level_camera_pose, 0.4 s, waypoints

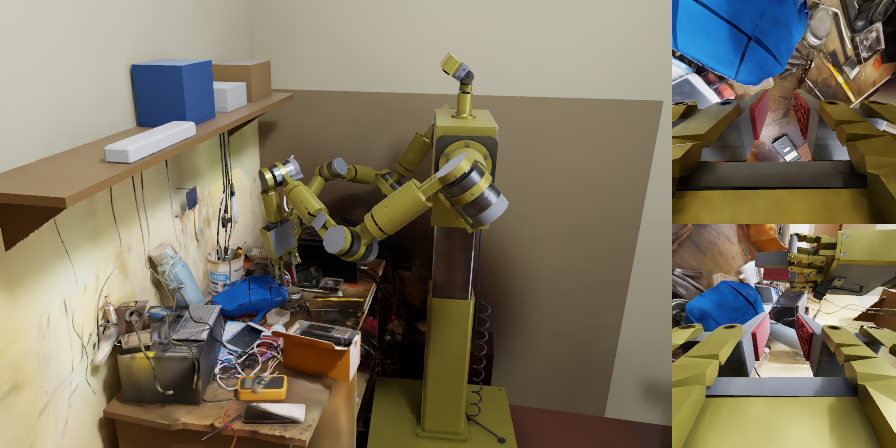R -173 701 1768, -36 41 -84, -16 -91 -38, 30. L -146 779 1643, 13 97 20, 74 -23 63, 27. Camera 928, 0 34 94, 100 0 0
R457675692464541416484409462030 L463695661513597520574477563027

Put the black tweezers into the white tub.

L478725674500600499594500534029
